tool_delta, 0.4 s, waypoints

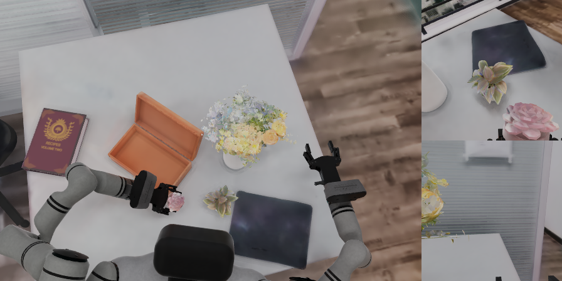R 340 1024 358, -12 25 96, 99 -2 13, 64. L -95 1130 220, 67 74 -4, -28 20 -94, 51. Camera 1234, 2 94 35, 100 -2 0

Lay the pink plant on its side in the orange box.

L473446460491461535459
